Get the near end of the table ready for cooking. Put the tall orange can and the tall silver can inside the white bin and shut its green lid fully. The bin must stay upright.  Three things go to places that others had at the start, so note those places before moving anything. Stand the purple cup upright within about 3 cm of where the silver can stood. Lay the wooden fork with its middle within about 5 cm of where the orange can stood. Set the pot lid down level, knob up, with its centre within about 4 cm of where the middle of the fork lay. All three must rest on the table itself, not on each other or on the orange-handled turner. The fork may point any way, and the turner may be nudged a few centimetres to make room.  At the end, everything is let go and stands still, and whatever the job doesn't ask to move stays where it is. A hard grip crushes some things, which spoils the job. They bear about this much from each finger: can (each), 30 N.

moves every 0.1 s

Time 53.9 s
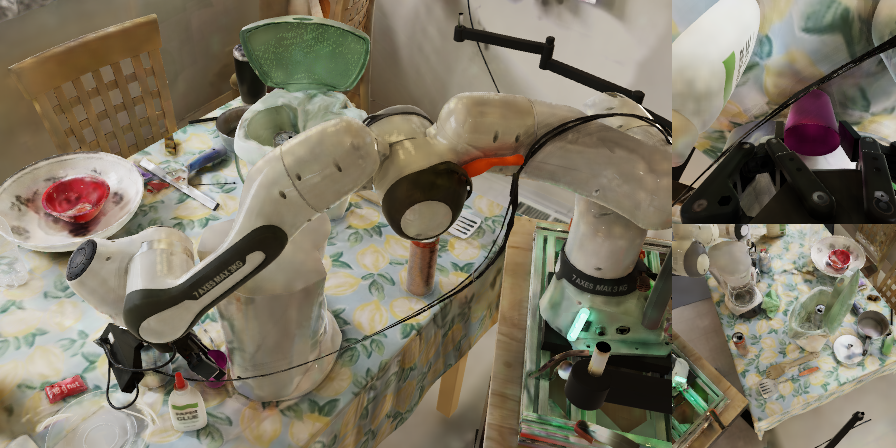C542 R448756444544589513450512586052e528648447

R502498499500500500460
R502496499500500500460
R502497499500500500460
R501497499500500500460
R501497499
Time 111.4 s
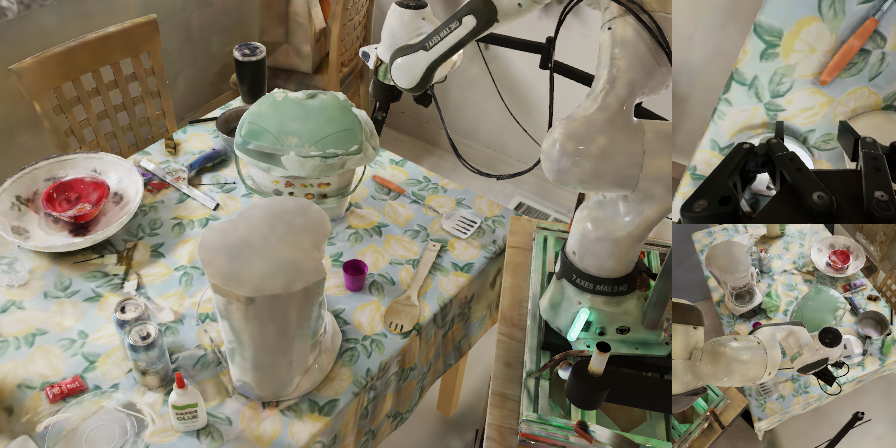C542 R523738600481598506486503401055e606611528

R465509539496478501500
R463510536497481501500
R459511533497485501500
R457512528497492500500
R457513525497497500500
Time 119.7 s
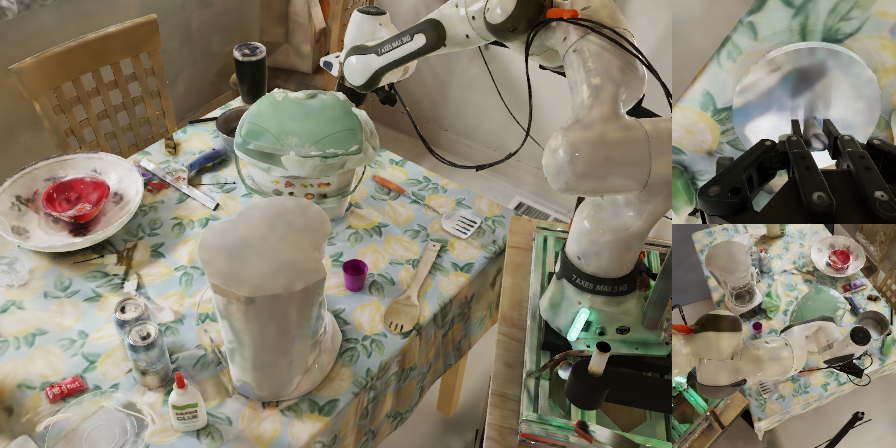C542 R504752613479598499507500400026e590637535

R503496491
R499500491
R498502494
R497503497
R498503501
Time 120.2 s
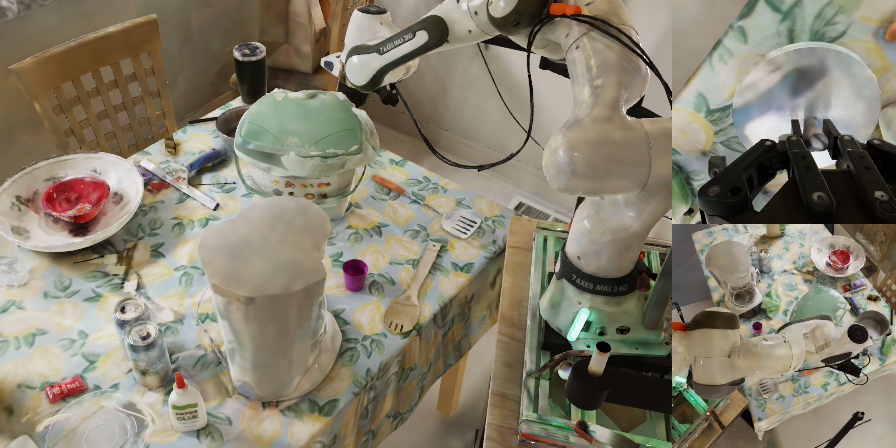C542 R505751610480598499507500400026e591634534

R498502502
R498501503
R498501503
R498501503
R498501503
R498501503
R498501503
R498501502
R498501502
R498502501
R498502500
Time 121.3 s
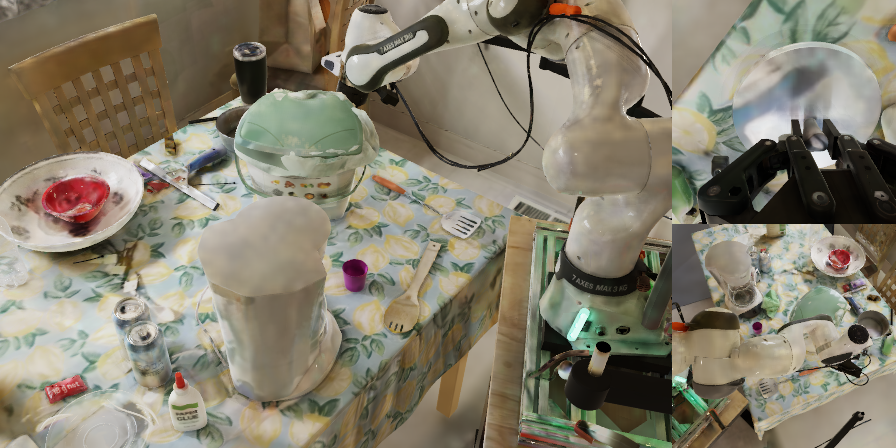C542 R505751611480598499507500400026e591634534

R498502500
R497501500
R498500500
hold
hold
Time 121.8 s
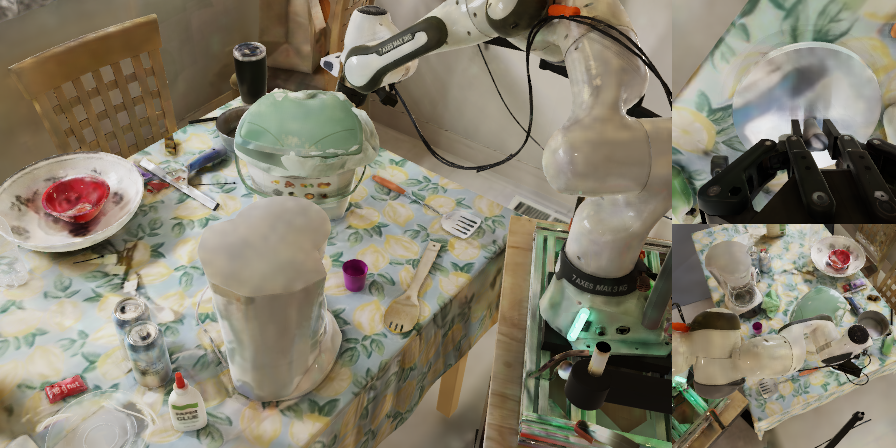C542 R504751611479598499507500400026e591635534

hold
hold
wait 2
R514496498499504500490
R527491498499508500490
R540487496499513500490
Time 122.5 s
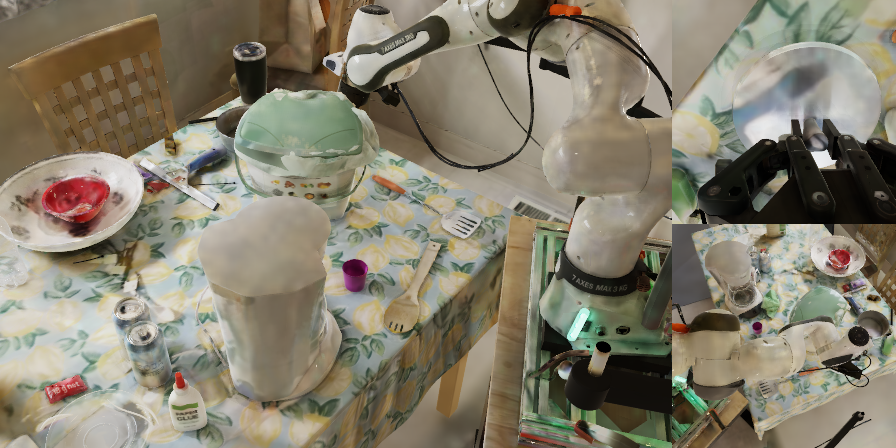C542 R507751612479598499505500400026e593634535

R548482491499516500490
R551478483500518500490
R552476476500520499490
R550476466500520498490
R550477460500519498490
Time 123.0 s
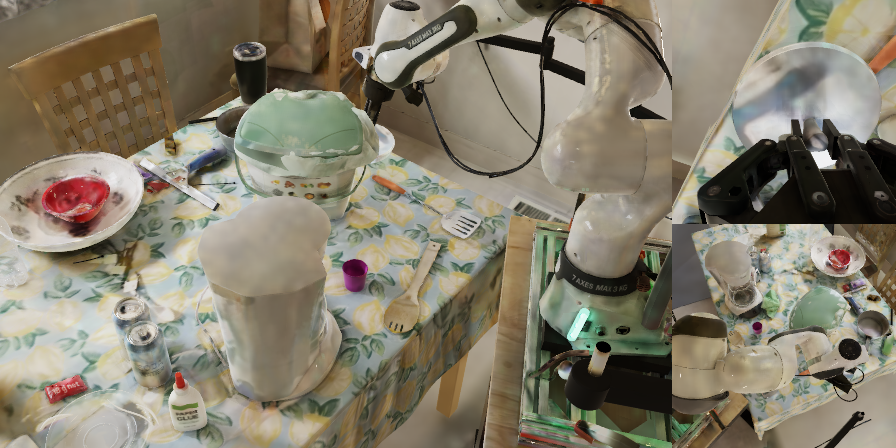C542 R521746611477597503485500401026e603623533

R546479453500515498490
R544480449500511498490
R540482444500508497490
R536483442500507497490e506444467
R530485440500507498490
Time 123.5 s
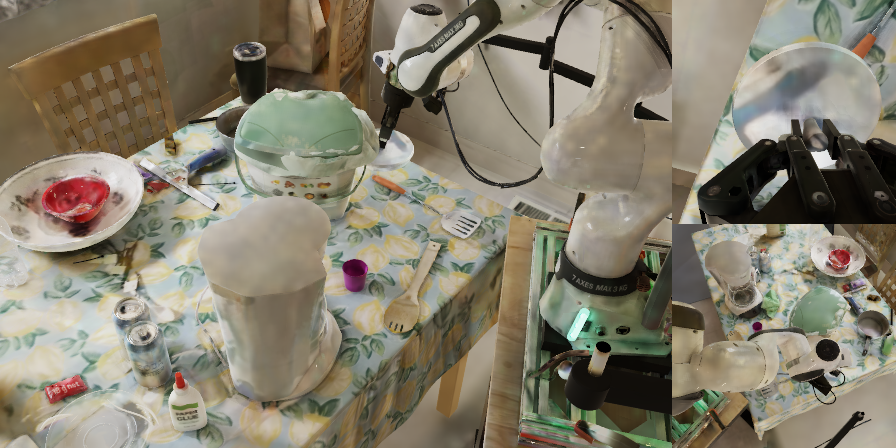C542 R531742596478597504477499403026e608609527

R526485439501507498490
R524486440501506498490
R524486440501506498490
R524487442501506498490
R524488443501507498490
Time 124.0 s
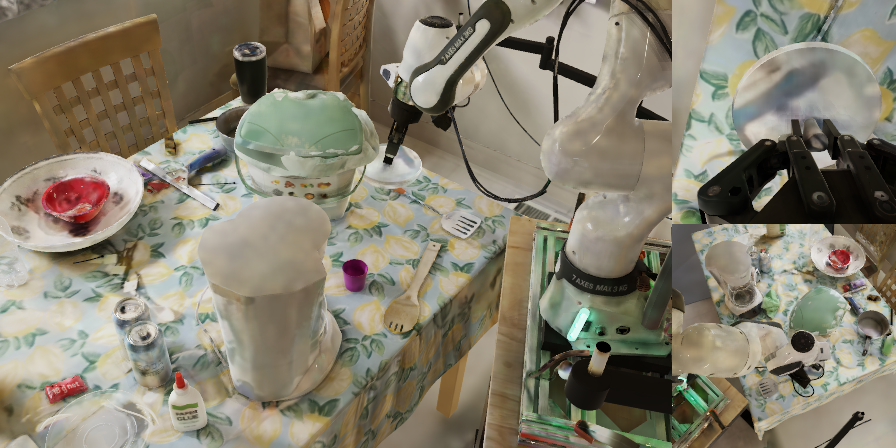C542 R533740577478598504475498403026e607598520

R521493444501507498490
R518498445502507498490
R512507448502507498490
R506514452502507498490
R500518459502507499490
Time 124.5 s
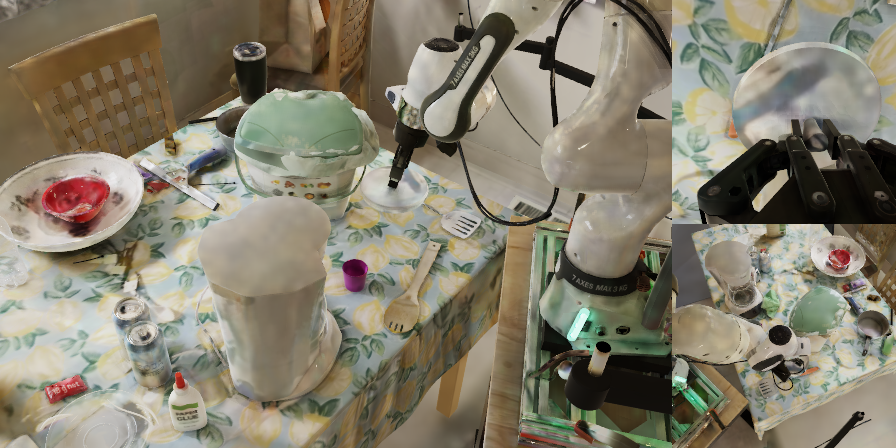C542 R535745560480598504470498405026e601594515

R498517468502507499490e460497489
R498514476502507500490
R498512487502506500490
R499511495501505501490
R500510501500505501490
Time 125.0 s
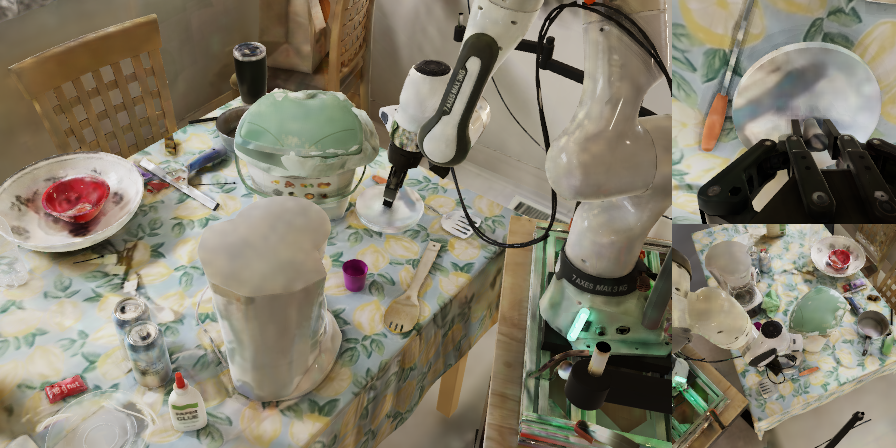C542 R532751553482598506468500405026e590595513

R500509504500505502490
R499509506500505502490
R498509505500504502490
R496509504500504501490
R496508504500504501490
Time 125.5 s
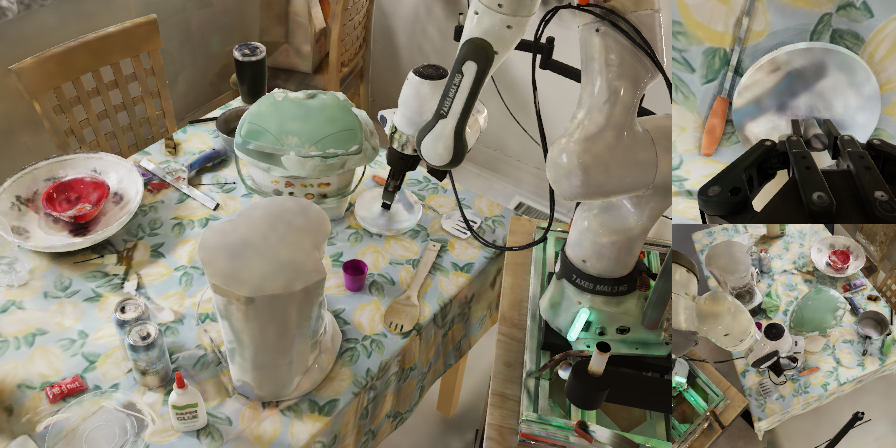C542 R531754555482598506468500405026e588598516

R497506503501504501490
R499504502501504501490
R500502501500504501490
R501500500500504502490
R502500499500504502490
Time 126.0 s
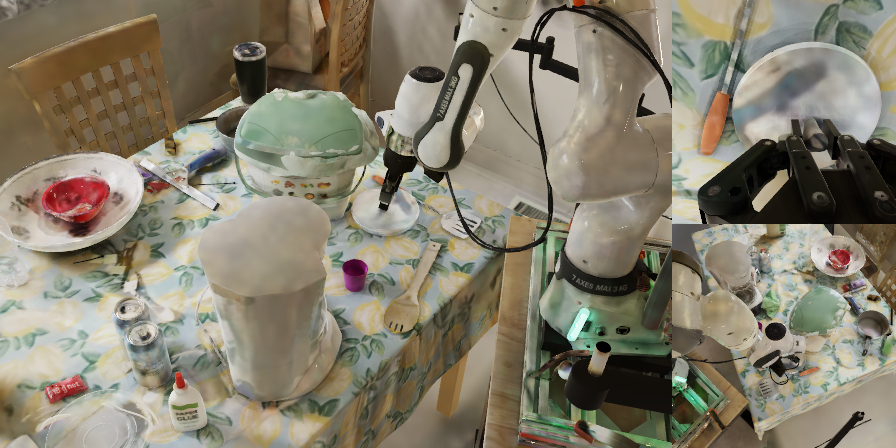C542 R530755556482598507468501405026e587599516

R502500499500504501490
R503500498500504501490
R502500498
R502500497
R502500496
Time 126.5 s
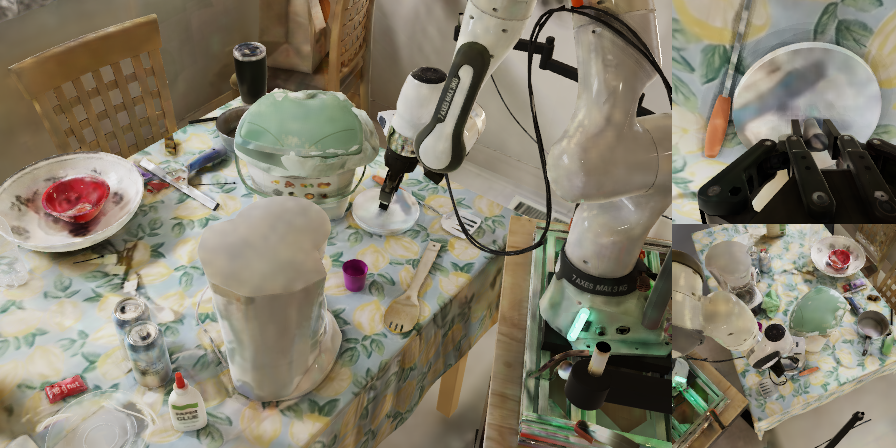C542 R531756557481598508464500407026e587599516

R502499497
R502499497
R501499497
R501499497
R501499497499499499521
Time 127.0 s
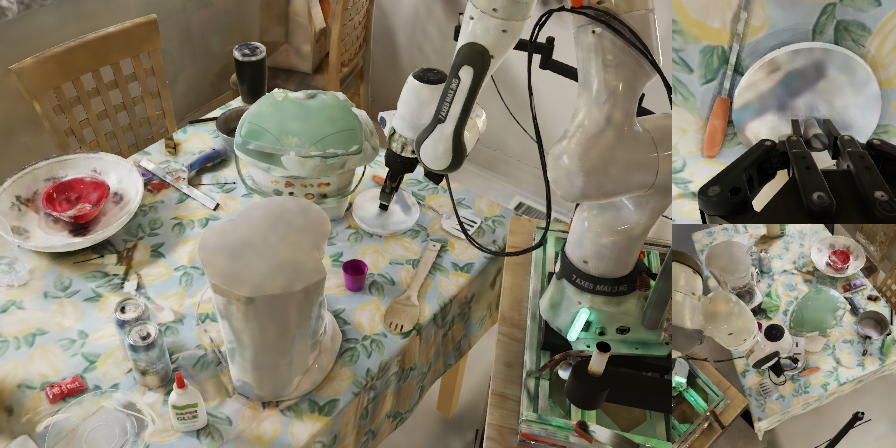C542 R531756556480598508464500407026e586599516

R502499498499499499521
R502499498500500499521
R501499500500500500513
R500498502
R500497504
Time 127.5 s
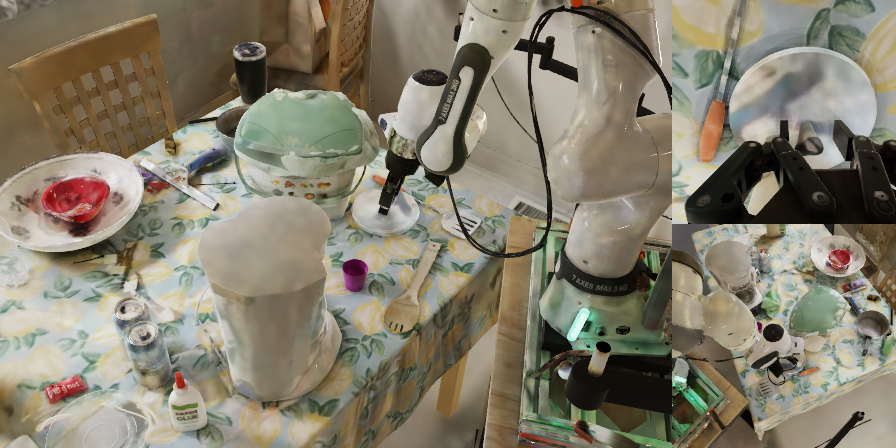C542 R531756555481598507464500407047e586599516

R500497504
R500497503
R500498503
hold
hold
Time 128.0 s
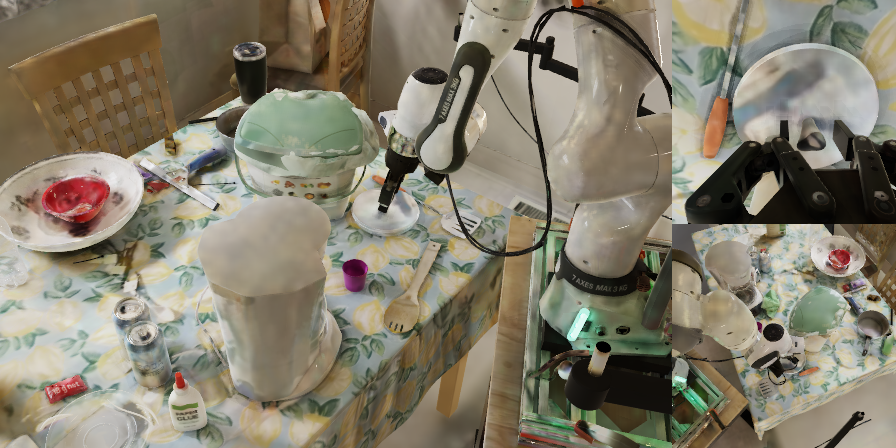C542 R531755556480598508464500407047e587598516

hold
R506488500
R512474499
R517454497
R521438495
R522428494500498498500
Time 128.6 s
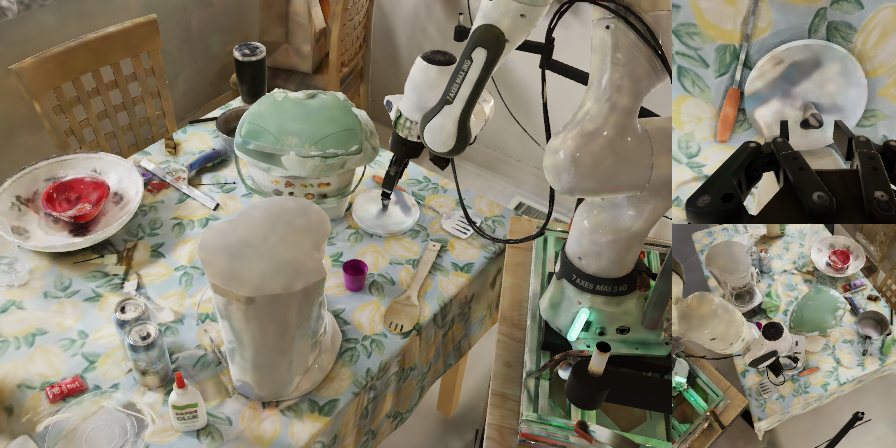C542 R533744557478597507462498407047e596592511

R523425492501497497500
R521435491501497496540
R519448490501497496540
R514469492501498497538
R510484494501498498528
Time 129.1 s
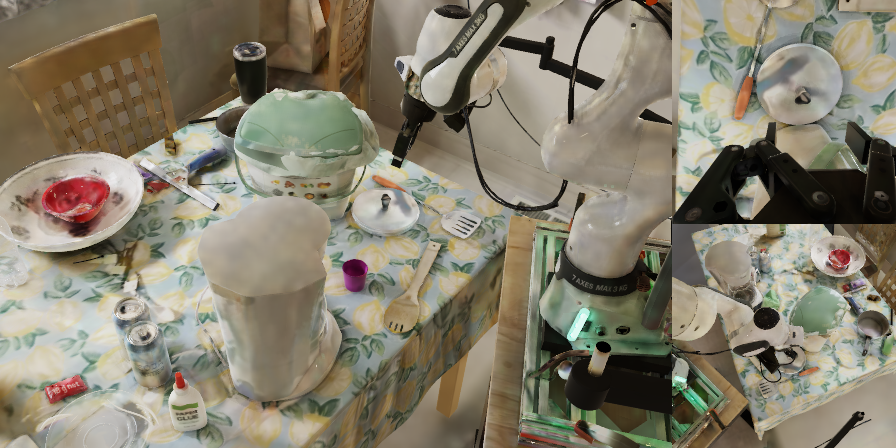C542 R538723555480598507463499407073e607578495

R506494497501498499519
R502498499500498500510
R500498502
R498497503
R498497503
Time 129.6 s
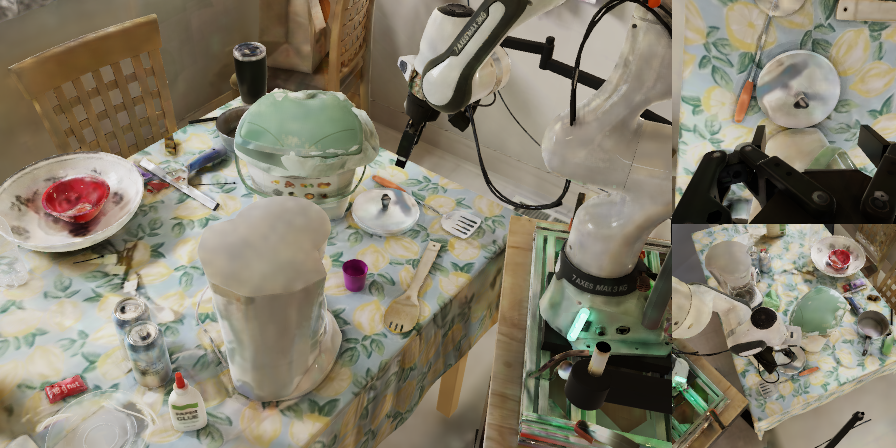C542 R539722554480598507464500407088e607577493

R498498502
R498499502
R498499502
R498499502
R499499502
R499499502
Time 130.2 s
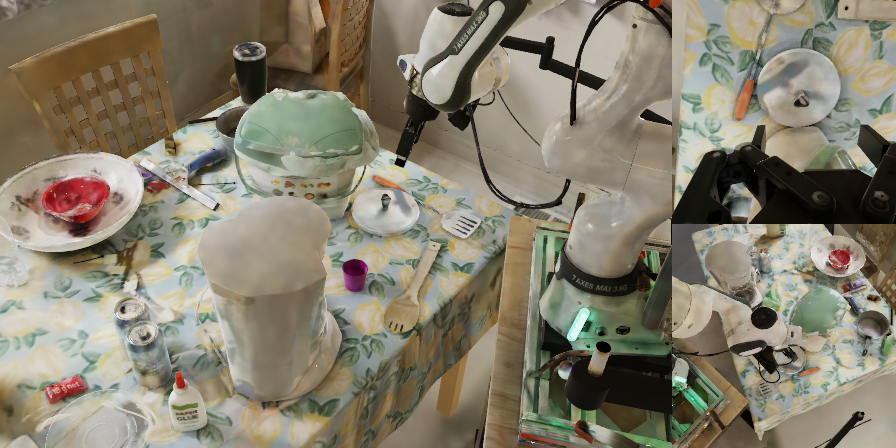C542 R539722554480598507464500407088e607577493

hold
hold
hold
hold
hold
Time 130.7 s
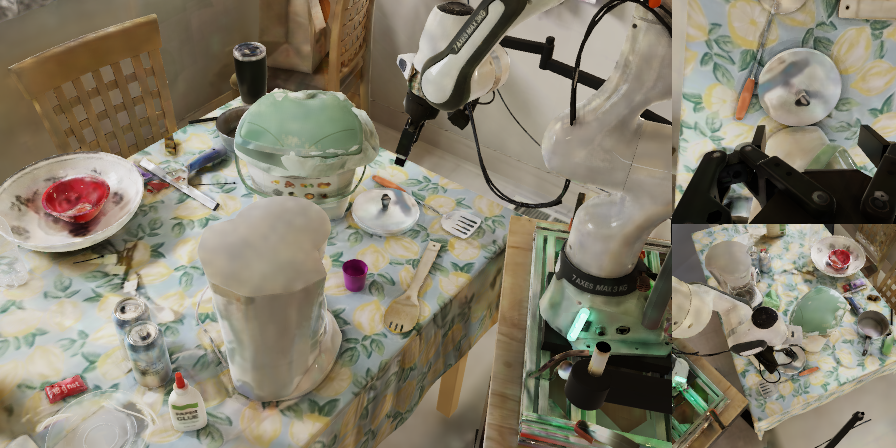C542 R539721555480598507464500407088e607577493

hold
hold
hold
hold
hold
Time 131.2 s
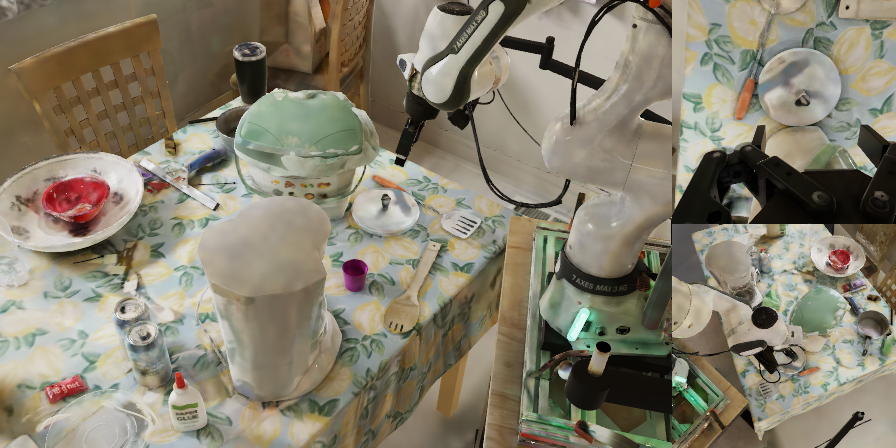C542 R539721555480598507464500407088e607577493

hold
hold
hold
hold
hold
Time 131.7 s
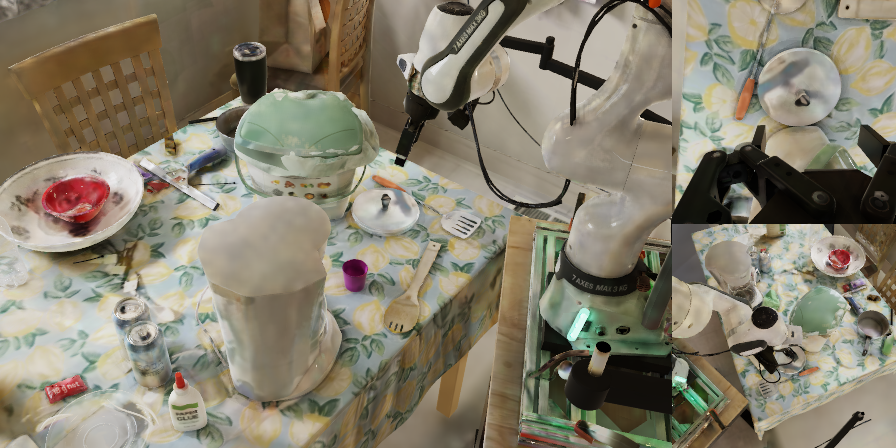C542 R539721555480598507464500407088e607577493

done
